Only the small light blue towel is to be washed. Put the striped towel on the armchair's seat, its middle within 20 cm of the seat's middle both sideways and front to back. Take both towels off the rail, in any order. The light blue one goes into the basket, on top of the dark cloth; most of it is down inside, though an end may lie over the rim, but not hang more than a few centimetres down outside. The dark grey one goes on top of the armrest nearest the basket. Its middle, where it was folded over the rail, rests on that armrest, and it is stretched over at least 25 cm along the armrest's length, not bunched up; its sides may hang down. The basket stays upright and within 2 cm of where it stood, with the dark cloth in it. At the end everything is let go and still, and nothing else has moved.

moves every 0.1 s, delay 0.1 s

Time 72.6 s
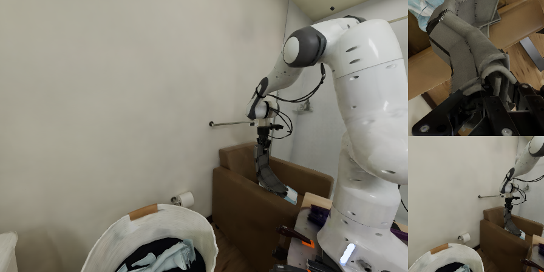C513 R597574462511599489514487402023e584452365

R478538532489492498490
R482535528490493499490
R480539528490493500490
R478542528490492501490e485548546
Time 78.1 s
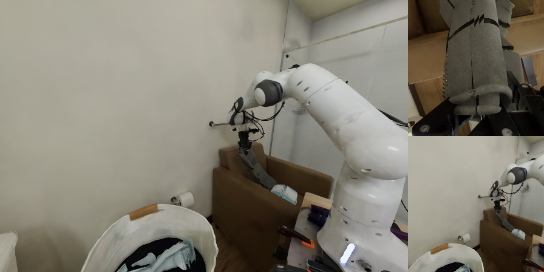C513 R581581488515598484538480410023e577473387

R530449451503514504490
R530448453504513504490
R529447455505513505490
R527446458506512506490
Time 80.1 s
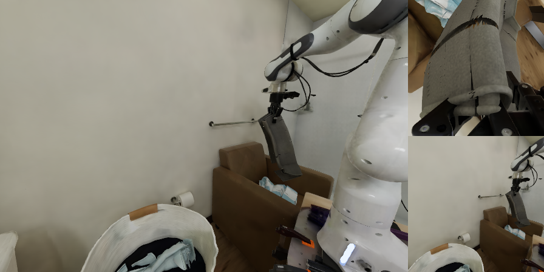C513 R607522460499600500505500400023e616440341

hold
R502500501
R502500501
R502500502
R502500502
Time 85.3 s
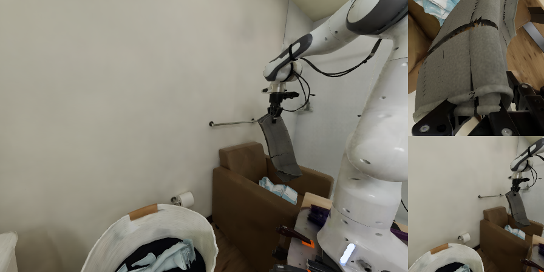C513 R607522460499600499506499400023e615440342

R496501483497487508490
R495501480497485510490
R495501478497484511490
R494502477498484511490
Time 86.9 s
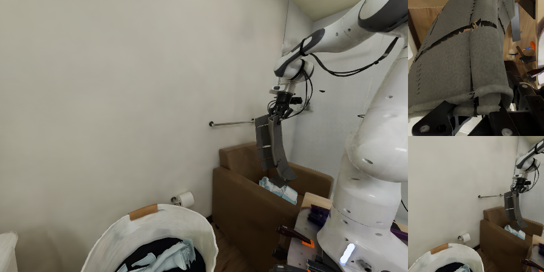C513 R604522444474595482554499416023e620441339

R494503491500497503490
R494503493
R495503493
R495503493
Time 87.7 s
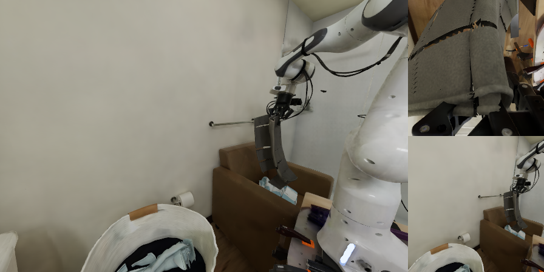C513 R602523442472594480557500418023e622441338

hold
R501501503
R501501503
R501501503
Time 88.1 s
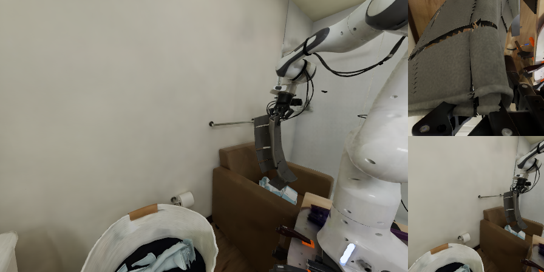C513 R602523442471594481557501418023e623441337

R502501502
R502501501
R502501501
R502501500
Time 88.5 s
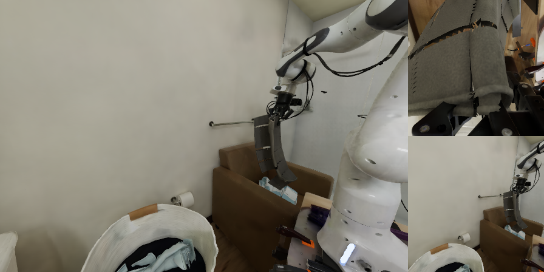C513 R602523442471594481557501418023e623441337

hold
hold
hold
hold
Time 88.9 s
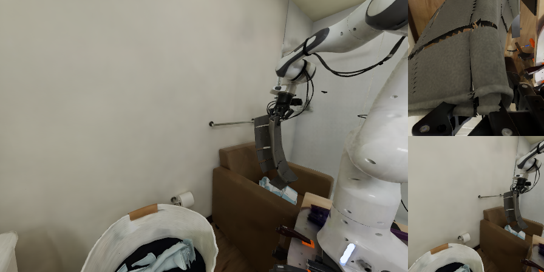C513 R602523442472594481557500418023e622441337

hold
R499501500498498501490
R499501499497496503490
R499502498495492505490
R499502497493489508490
R498500498491487510490
R497498500491487510490
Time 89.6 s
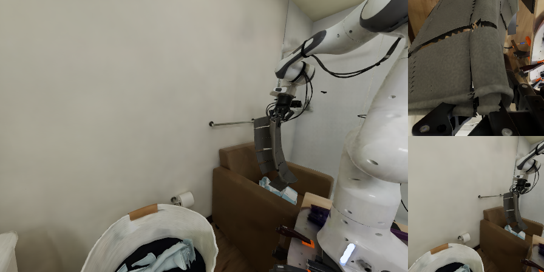C513 R603525440469592474562499421023e620441341

R497497502492486510490
R496497503492486509490
R496497503492485510490
R497498503492485510490
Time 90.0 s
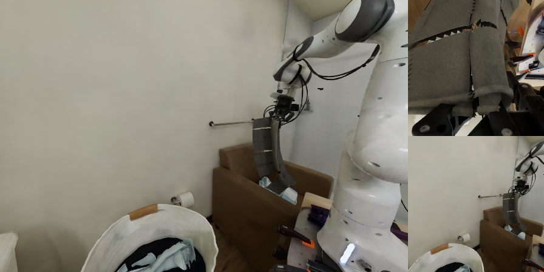C513 R602526438466586463571498429023e612442348

R498498505494489508490
R500497506496493506490
R500495506498496504490
R499493505499497505490
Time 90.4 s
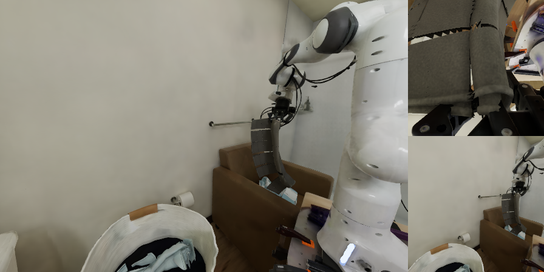C513 R602527439467584457576497435023e605443355

R499491503499498505490
R499491502499498506490
R500494502500499504490
R500498502
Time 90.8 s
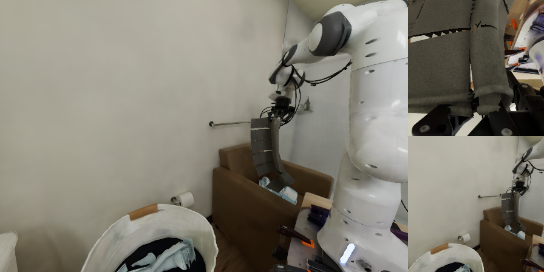C513 R602525439464582456577499436023e604444357

hold
R498501500
hold
hold
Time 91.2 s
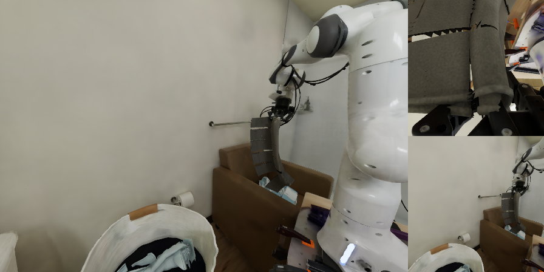C513 R602525440464582456577500436023e603444358

hold
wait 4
R499499502500504500490
R499499505500508501490
R500498510500515501490
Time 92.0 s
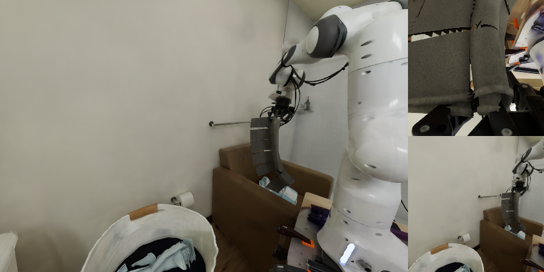C513 R601525440463582456576500436023e603444358

R501498513499521500490
R502499516499525500490
R501501518500527500490
R499502517500527500490
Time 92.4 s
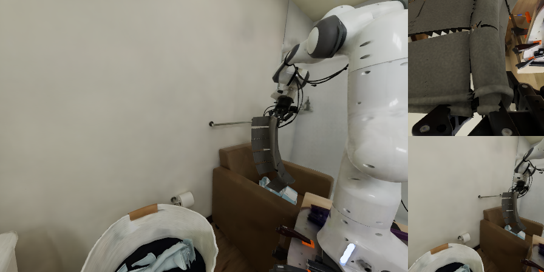C513 R602524444455582464562500422023e605444357

R498502515500527501490
R497501513499528502490
R496500512499528502490
R496500512499528503490
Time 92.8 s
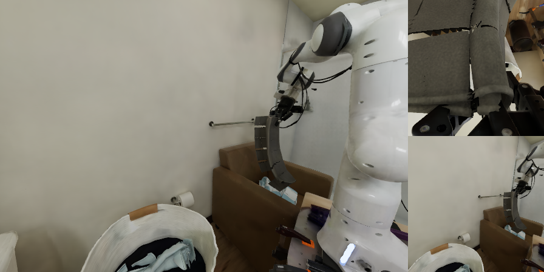C513 R603524450448582476541500409023e608443355

R495500511500526503490
R494500507500520503490
R493501503500515503490
R491501502500511503490
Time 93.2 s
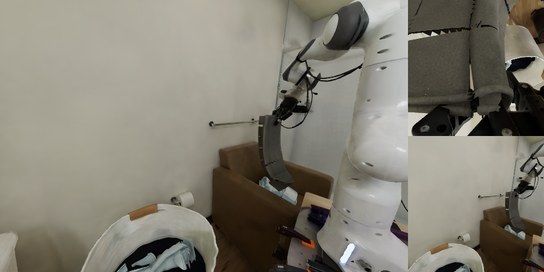C513 R604523453443581487523500403023e612442350

R491502503500511502490
R491503504500512502490
R492502504500512501490
R492502504500512502490
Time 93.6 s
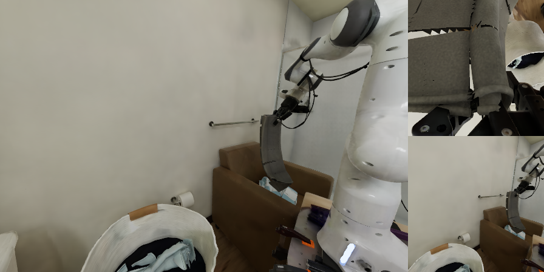C513 R604523455442581492514500401023e615441348

R492501504500512502490
R492501504500512502490
R492501502500510502490
R492502500500507501490
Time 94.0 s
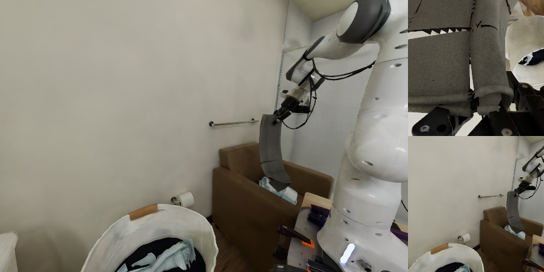C513 R604523457441581497505500400023e617441346

R493502499500505501490
R494503499500504501490
R494503499500503500490
R494503499500503500490
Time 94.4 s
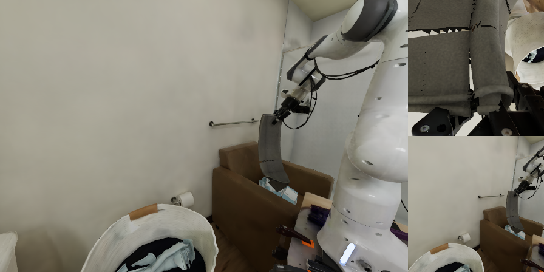C513 R603523457440580499503500400023e618441344

R495503498
R497502498
R500501498
R502500499
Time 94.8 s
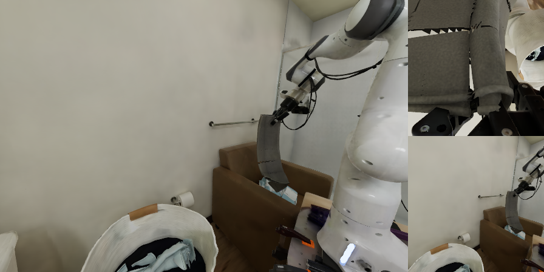C513 R602523457439579500500500400023e619441343

R502500499
R502501500
R502501500
hold
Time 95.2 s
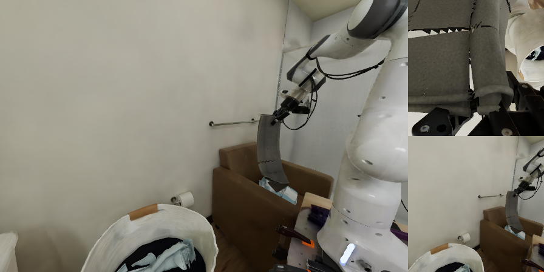C513 R602523456439580500501501400023e620441342

hold
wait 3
R504501503
R507501506
R513502510
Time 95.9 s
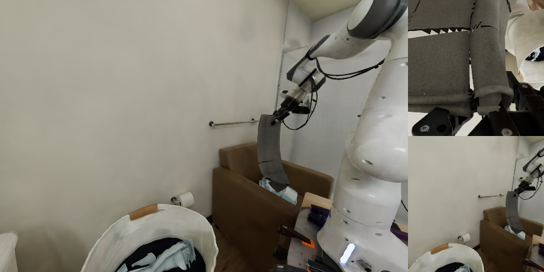C513 R602523456440580500501500400023e619441343

R518503514
R520504516
R519506516
R514518513
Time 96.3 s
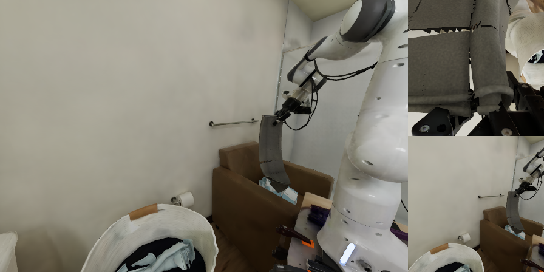C513 R607525459441581501499500400023e616441346

R509529509
R505537505
R503542503500498502490
R499545500500498502490
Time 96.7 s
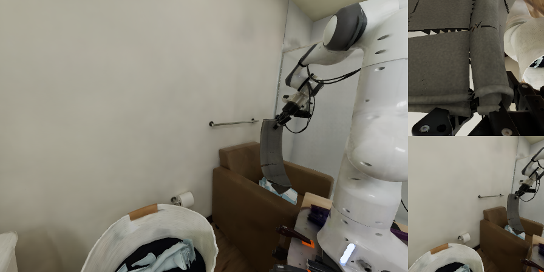C513 R608533460442581499500498400023e610443353

R496546498501498502490
R490547495502498502490
R486546493502498502490
R489532496502498502490
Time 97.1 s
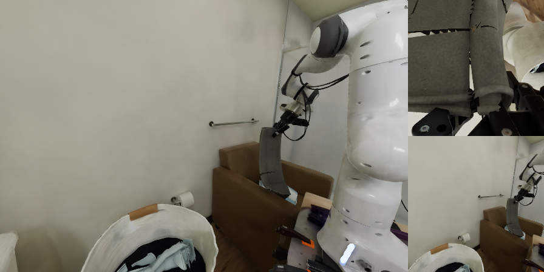C513 R606547457442582496501496400023e606444358

R489529497502498502490
R490527500502498501490
R490528500
R493522501
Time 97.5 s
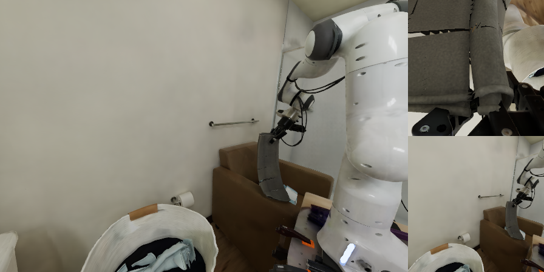C513 R602555456443582494503495400023e603445360

R494520502501498501490
R495518503
R496518503501498501490
R497517504
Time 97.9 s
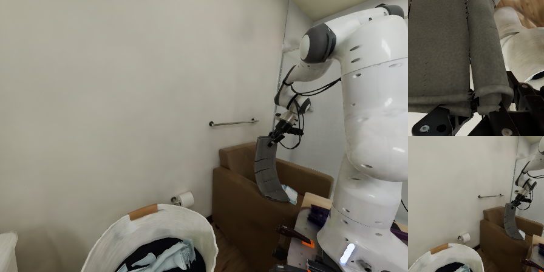C513 R600559455444583492504493400023e600446362

R498516504502499500490
R499514504
R498513504502499501490
R497513503
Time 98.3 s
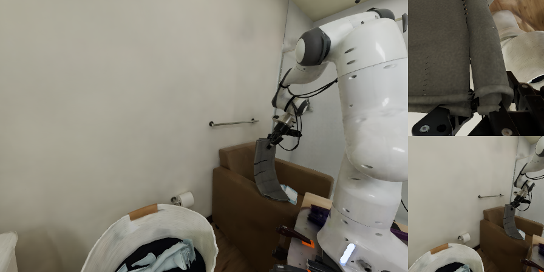C513 R599562455446584491505492400023e598447364

R498511503
R500509504502499502490
R501507504503500502490
R501505505503500502490
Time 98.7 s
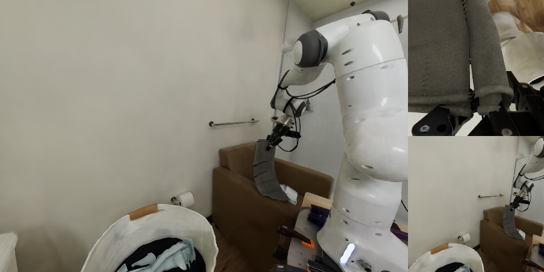C513 R599564454447584490506491401023e597448365

R501504505503500503490
R500504504503500503490
R501504503
R503504501
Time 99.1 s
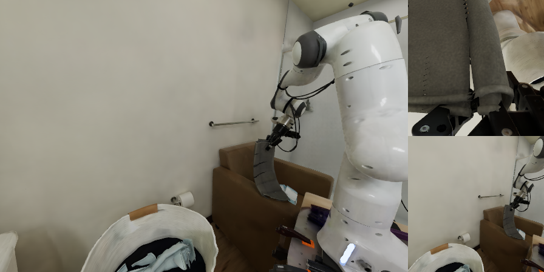C513 R598565456445583491506494400023e597448365

R502502500
hold
hold
hold
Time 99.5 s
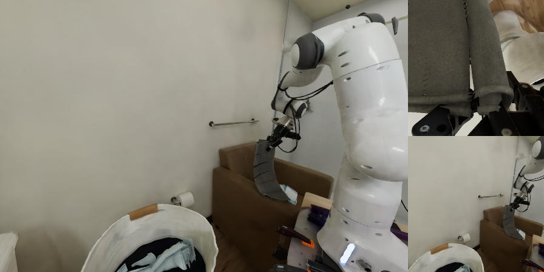C513 R599566456445583492506494400023e597449366

hold
hold
hold
hold
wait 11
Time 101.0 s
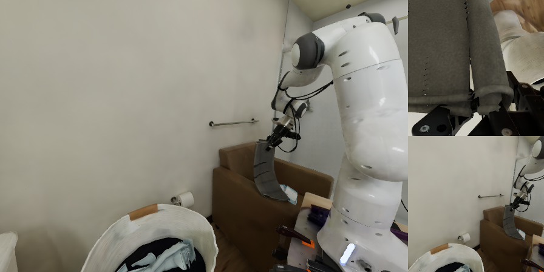C513 R599565456445583492506495400023e597449366

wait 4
R494508505497498498490
R488516510496496497490
R482527517493494496490
R480536524491493494490
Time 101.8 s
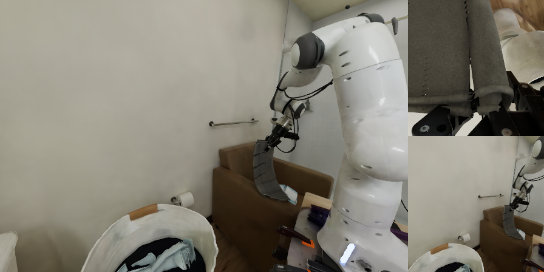C513 R595567456444582489509493401023e595450368

R484538526491493493490
R485542529490493492490
R484543530490493492490
R486539528491493493490
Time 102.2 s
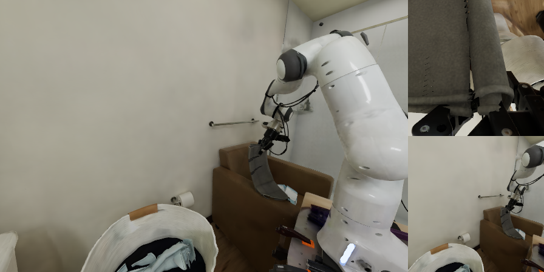C513 R587575461450584479517485403023e588458378

R484540529491493494490
R482541530491492494490
R484538528492493495490
R483540528493492496490
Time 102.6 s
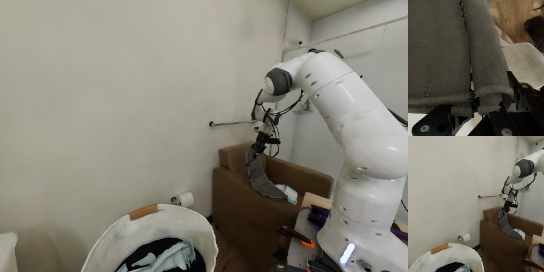C513 R581584467456584470524478405023e583469387

R482543528494490497490
R484540526495491498490
R483542527495490499490
R482543528495489499490
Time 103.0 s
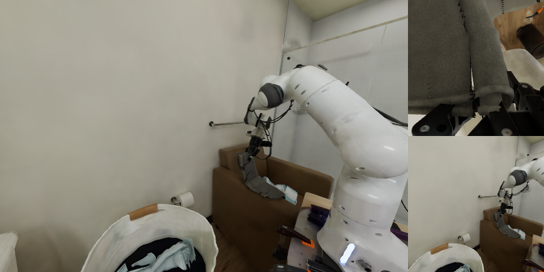C513 R575593473460584463533476409023e581481395

R484541526495490499490
R483544526495489499490
R483547525495489499490
R485543520495490499490
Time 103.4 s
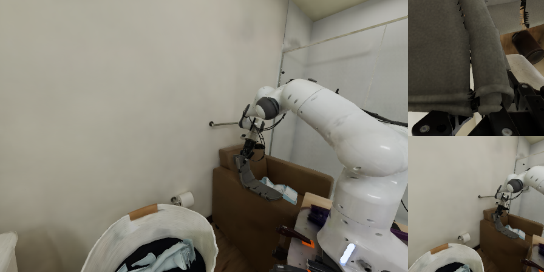C513 R569601481463583458542475413023e582493402

R486546517497492499490
R488548516499493498490
R492538511499496498490
R492537511500497498490
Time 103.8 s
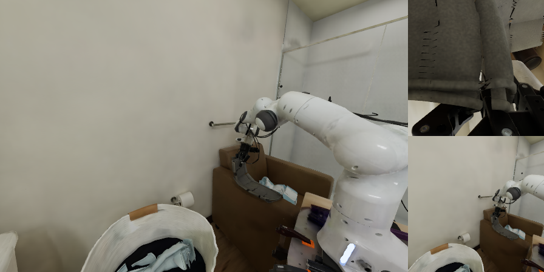C513 R565610486466583456549476416023e584506406

R492535510501497499490
R491534510
R493530508
R493529508501499499490
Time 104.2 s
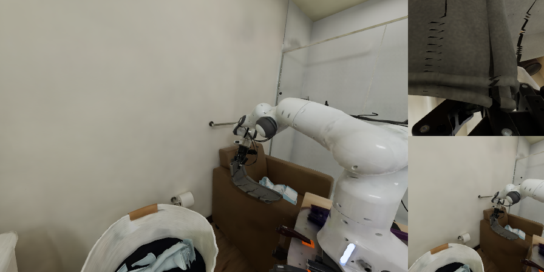C513 R563615488467584456551477417023e586512408

R493528507
R493527506
R493528505501500499490
R494528504
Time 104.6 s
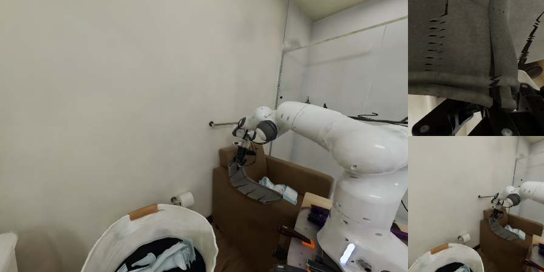C513 R562618490468585457553479418023e587517408

R494529503
R494529502500500499490
R495528501
R496526499
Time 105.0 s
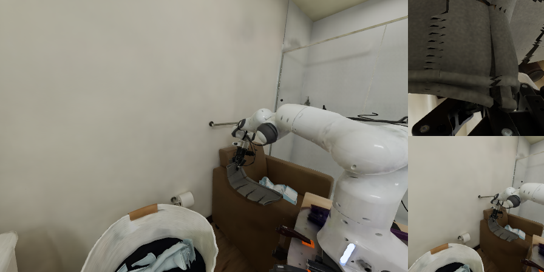C513 R561620492468585459554480418023e588519409

R496524497
R497523496
R497522496
R498522496
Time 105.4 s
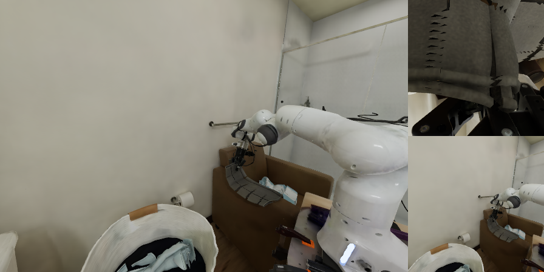C513 R561621492468585459554481418023e588522409

R498521496
R500516496
R501508499
R502499502
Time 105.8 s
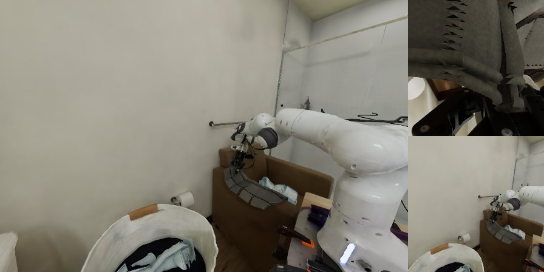C513 R560628490469585457552478418023e589525409

R501493504
R501492504
R501493502
R501495499
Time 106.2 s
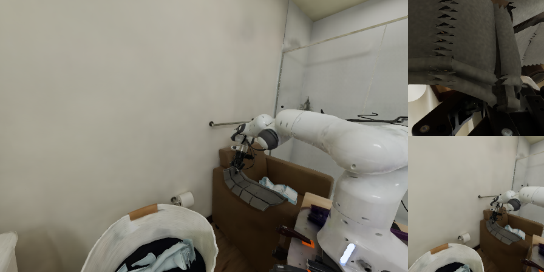C513 R560627492468585459552479417023e590526409

R501497498
R501497497
R501497497
R501497497
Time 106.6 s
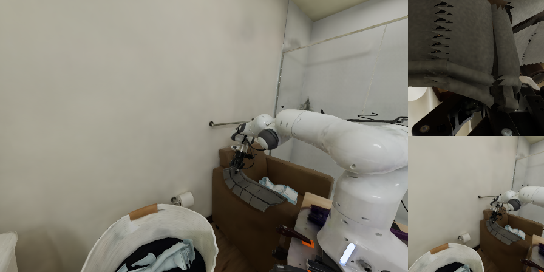C513 R560627492468585459552479417023e590526409

R501497497
R501498497
R501499497
R502500497
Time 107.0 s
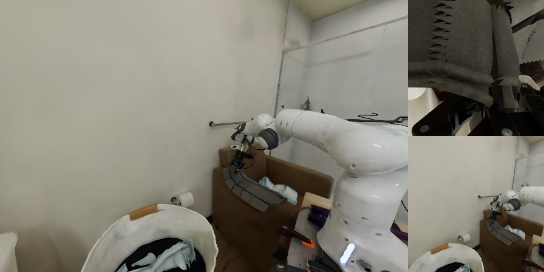C513 R560626492468585458552479417023e590526409

R502501498
R501501498
R500501498
hold
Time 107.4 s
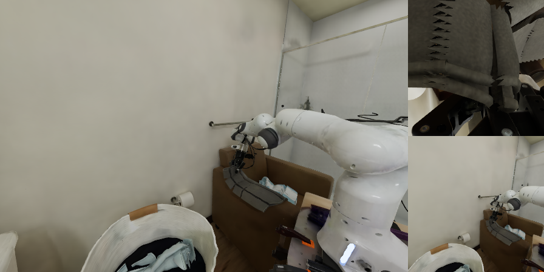C513 R560626491468585458552479417023e590525409

hold
hold
R501501501
R502501501
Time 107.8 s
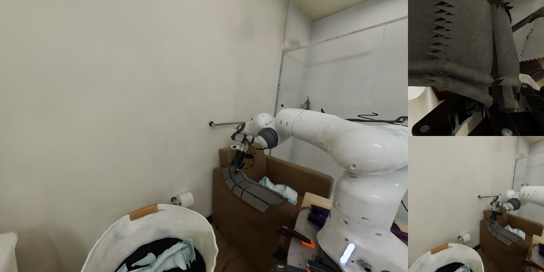C513 R560626491468585458552478417023e589525409

R502501501
R502501501
R501501501
hold
hold
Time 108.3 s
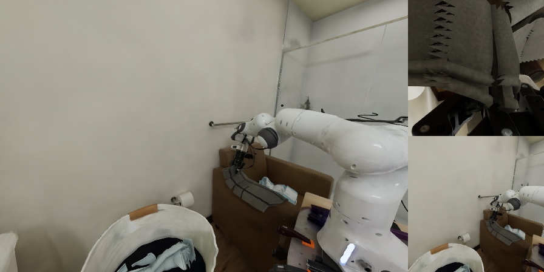C513 R560626491469585458553478418023e589525409

hold
R500501501501500500531
R500501501501500500531
R500501501500500500531
R499500501500501500523
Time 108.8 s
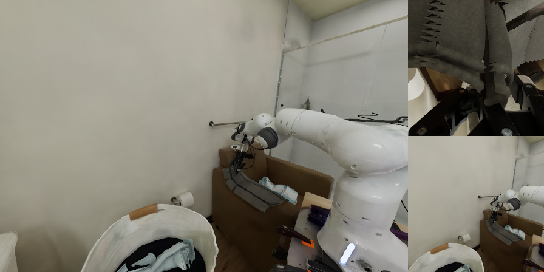C513 R560626491469585458553479418039e589525409

R499500502500501500514
R499500502500501500505
hold
hold
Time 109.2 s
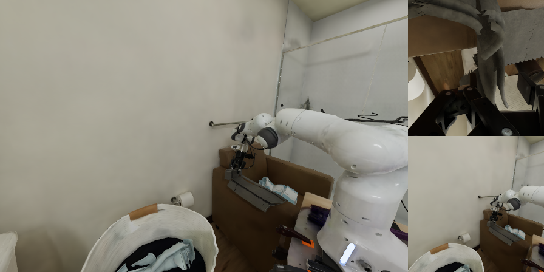C513 R560626491469585458553479418053e589525409

hold
hold
hold
hold
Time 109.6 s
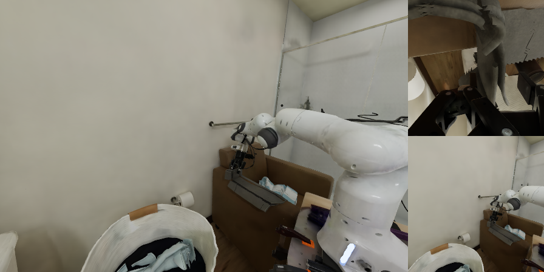C513 R560626491469585458553479418053e589525409

hold
R496498507503500500500
R493496513507500500500
R487493521511499499500
